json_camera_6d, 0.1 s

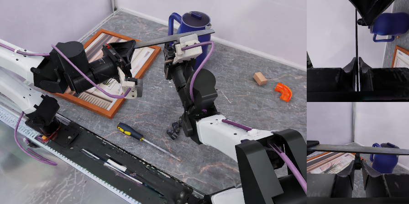R 45 -149 672, -29 -89 35, 96 -27 12, 16. L -56 -156 650, 82 -46 35, 1 61 79, 5. Camera 716, 0 -62 -78
{"right": {"position": [0.045, -0.149, 0.672], "rotation": [0.015, -0.369, -0.929, 0.956, -0.267, 0.122], "gripper": 0.016}, "left": {"position": [-0.056, -0.156, 0.650], "rotation": [0.572, 0.644, -0.507, 0.009, 0.614, 0.789], "gripper": 0.005}}

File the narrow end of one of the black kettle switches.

{"right": {"position": [0.004, -0.136, 0.663], "rotation": [0.076, -0.375, -0.924, 0.917, -0.338, 0.212], "gripper": 0.000}, "left": {"position": [-0.053, -0.154, 0.649], "rotation": [0.553, 0.656, -0.513, 0.004, 0.614, 0.790], "gripper": 0.000}}
